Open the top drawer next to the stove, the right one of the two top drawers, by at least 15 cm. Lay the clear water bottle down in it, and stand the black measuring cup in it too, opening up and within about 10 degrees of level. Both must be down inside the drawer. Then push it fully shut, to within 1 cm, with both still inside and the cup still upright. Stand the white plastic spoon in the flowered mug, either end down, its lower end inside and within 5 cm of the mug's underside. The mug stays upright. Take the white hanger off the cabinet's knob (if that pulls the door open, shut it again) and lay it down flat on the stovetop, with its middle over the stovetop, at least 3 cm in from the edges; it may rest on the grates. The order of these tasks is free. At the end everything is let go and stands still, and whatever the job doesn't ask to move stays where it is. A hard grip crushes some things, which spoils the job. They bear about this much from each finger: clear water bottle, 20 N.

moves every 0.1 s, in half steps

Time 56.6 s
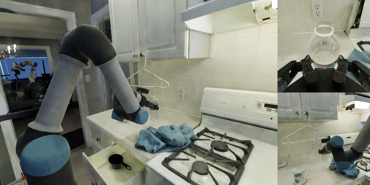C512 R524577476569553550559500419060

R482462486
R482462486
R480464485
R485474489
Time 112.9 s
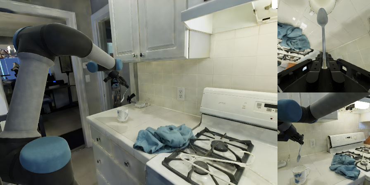C512 R479544503571570493509500600008

hold
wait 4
R500542504
R499634508
R494724504
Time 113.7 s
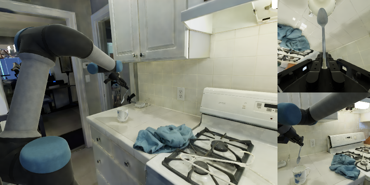C512 R479550504571570493509500600008

R495706502
R492700494
R493638491
R495590491
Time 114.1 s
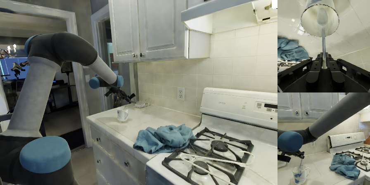C512 R478573504571570493509500600008

R496552494
R498528495
R497514497
R497508497
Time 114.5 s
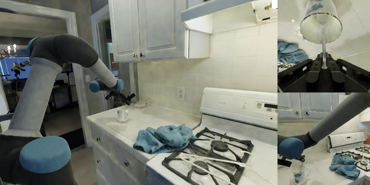C512 R478578503571570493509500600007

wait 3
R502496501
R502496501
R502496501
R502496501
R502496501
R501496503
R501496503
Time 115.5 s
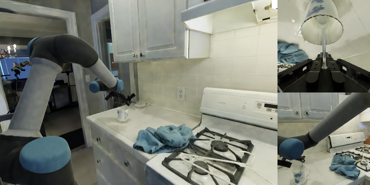C512 R477578503571571493509501600007

R501496503502500501515
R502496501502500501515
R500498500500500500515
R500498500500500500515
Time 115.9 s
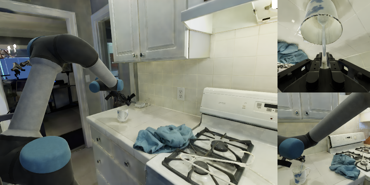C512 R477578503570571493509500600018

R500498500500500500509
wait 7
R498488499
R494478500
R494476500
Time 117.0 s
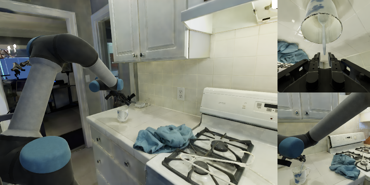C512 R477577503570571493509501600022

R491468501500500500540
R488464502500500500540
R486458503500500500540
R484454502500500500540
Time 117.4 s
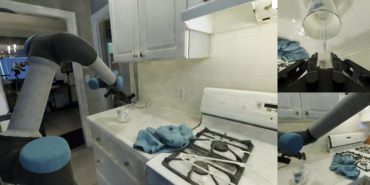C512 R477572503570571493509501600042

R481452503501500498540
R484462502501500498536
R484462502501500498522
R484462502500500500522
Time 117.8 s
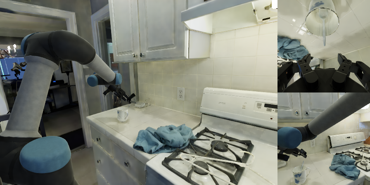C512 R475567503571571493510501600077

R484458502502500501514
R484456502
R484454502
R486462503
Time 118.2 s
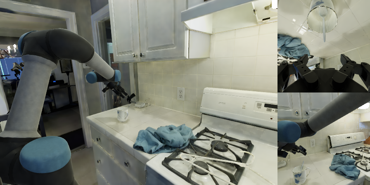C512 R474562503570571493510500600085

R484462502
R484462502
R486468503
R488476502
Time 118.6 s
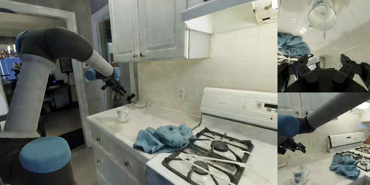C512 R472558503570571493510500600085

R491484501
R493492501
R495496502
R495498502
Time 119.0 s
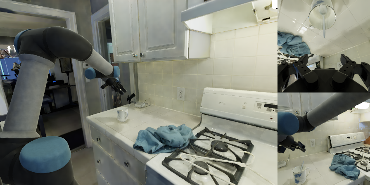C512 R472557503570571493510500600085

R495500502
R496500500
hold
hold
hold
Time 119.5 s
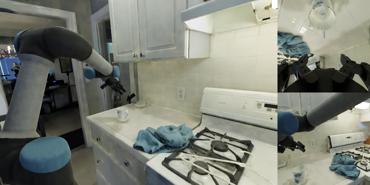C512 R471556504570571493510500600085

hold
hold
hold
hold
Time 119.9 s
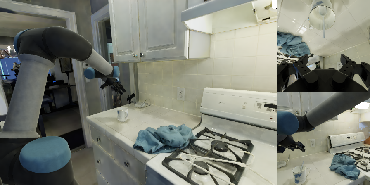C512 R471556504570571494509500600085

hold
hold
hold
hold
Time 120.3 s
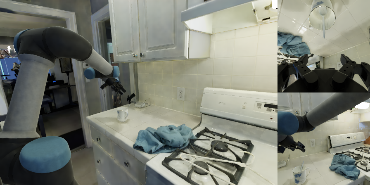C512 R471556504570571493509500600085

hold
hold
hold
hold
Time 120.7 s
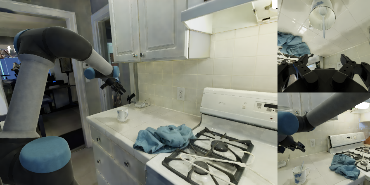C512 R471556504570571493509500600085

done
